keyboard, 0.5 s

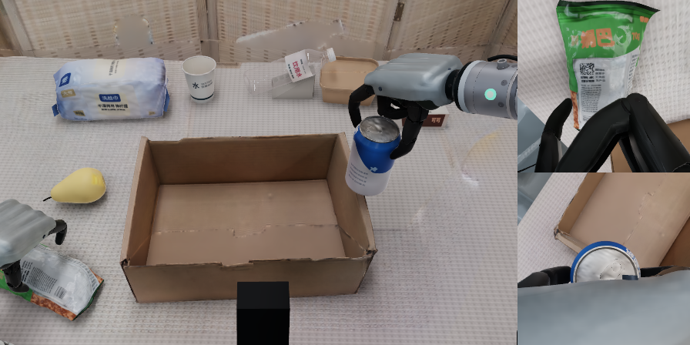R 165 452 451, -30 93 -20, -57 0 83, 63, tips -2 94 126, -12 143 143, -18 80 87, -32 84 75, -49 86 65. L -338 633 358, 22 97 -5, 34 -3 94, 77, tips 23 80 133, 41 145 145, 31 82 79, 47 86 69, 60 82 58. Camera 689, 0 76 65, 100 0 0

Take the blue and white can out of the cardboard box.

R> d54 r3 w24 e4 x44 L> d14 r7 w10 i1 q3 l8 x36 thumb -4 9 -9 index 1 -16 -1
